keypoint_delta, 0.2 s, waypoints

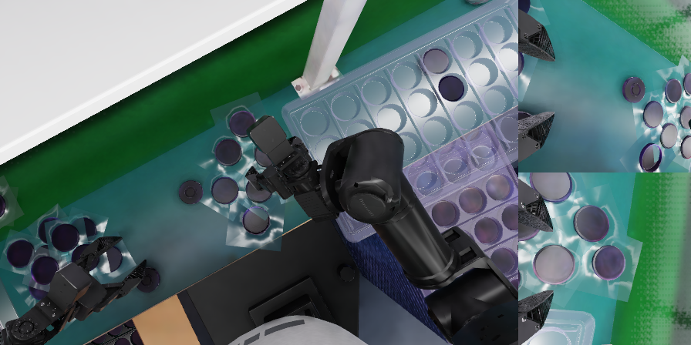R 15 750 87, -26 91 33, 78 0 63, 77. L -281 750 -119, 38 82 43, 75 0 -66, 66. Camera 794, -1 100 7, 100 1 0

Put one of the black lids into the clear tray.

R500504503503501503496501497 L500500500504500497497500503
